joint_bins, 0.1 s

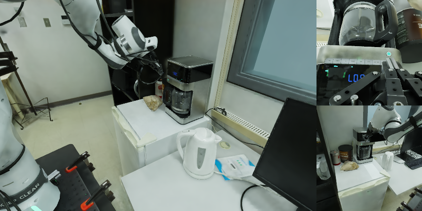R joints -5 11 15 -119 -51 162 63, 695 124 304, 65 -9 -75, 13 99 0, 1. Camera 110 -490 576, 59 64 -50, 74 -68 0

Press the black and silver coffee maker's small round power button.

128 128 128 128 128 128 128 1
